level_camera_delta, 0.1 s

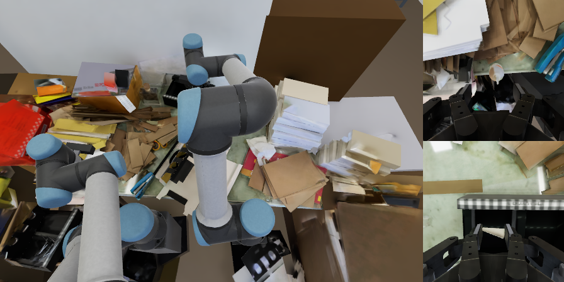R -66 847 730, 0 100 0, -96 0 28, 33. L -451 825 272, 0 100 0, 99 0 -12, 62. Camera 962, 1 88 47, 100 -1 0

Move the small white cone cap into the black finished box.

R500524501500501500467 L500500500
